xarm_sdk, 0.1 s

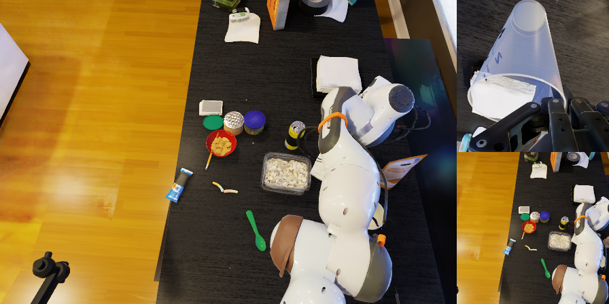R 885 -84 232, 46 16 -87, -47 88 -8, 6. Camera 170 128 1137, 43 13 -89, 29 -96 0
arm.set_servo_cartesian([885.2, -84.1, 231.6, -174.6, 28.8, -149.4])
arm.set_gripper_position(57)

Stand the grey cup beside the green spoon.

arm.set_servo_cartesian([825.0, -72.7, 274.3, -175.4, 27.9, -141.3])
arm.set_gripper_position(0)
